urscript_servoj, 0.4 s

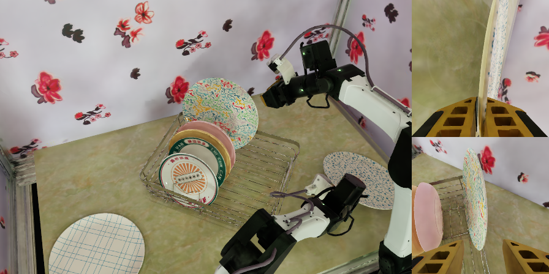R joints 5 107 102 -36 -25 -15, 505 -183 263, 63 49 -60, 57 -82 -7, 36. L joints -73 146 113 0 -9 -94, 233 -333 61, 41 -74 -53, 24 -48 84, 4. Camera -196 262 964, 64 -24 -73, -35 -94 0
servoj([0.0945, 1.8700, 1.7742, -0.6239, -0.4414, -0.2678]) # right
rq_move(156) # right
servoj([-1.2803, 2.5422, 1.9725, 0.0061, -0.1558, -1.6487]) # left
rq_move(243) # left

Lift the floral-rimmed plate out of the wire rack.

servoj([0.1178, 1.9445, 1.8169, -0.6498, -0.3870, -0.2714]) # right
rq_move(157) # right
servoj([-1.2853, 2.5695, 2.0066, 0.1159, -0.1979, -1.6621]) # left
rq_move(255) # left
